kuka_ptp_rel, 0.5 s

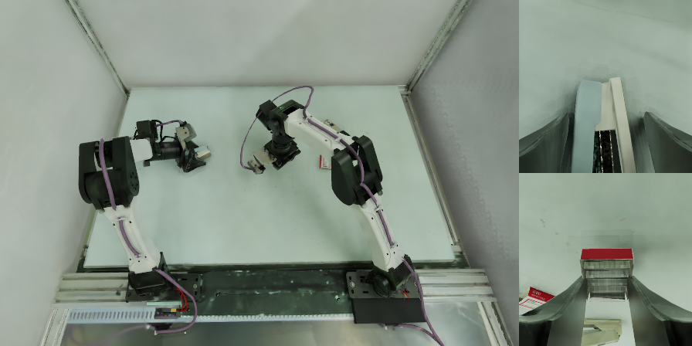R joints 35 139 121 -71 0 -95, 413 -56 45, 3 2 -100, 76 64 3, 37. L joints 9 122 67 -8 60 58, 437 246 20, 38 -82 -44, -91 -42 0, 68. Camera -104 35 867, 48 0 -88, -1 -100 -1

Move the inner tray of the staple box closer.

R: PTP_REL {A1 0.53, A2 2.40, A3 2.39, A4 -0.24, A5 -0.07, A6 -3.41}
R: GRIP(34.2)
L: PTP_REL {A1 -0.03, A2 0.01, A3 0.00, A4 0.21, A5 0.48, A6 0.07}
L: GRIP(68.2)
